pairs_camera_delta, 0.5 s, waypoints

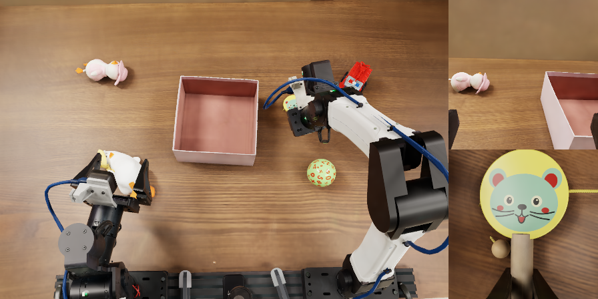R 194 -68 947, -7 7 99, 95 -29 9, 13. L -204 26 742, 16 -92 37, 99 12 -12, 95. Camera 896, 0 -31 -95

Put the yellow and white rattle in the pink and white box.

R: position x=-6 y=-17 z=-63 rotation rx=-0.5 ry=-0.6 rz=-3.4 grip=-7 | L: position x=+0 y=+0 z=+0
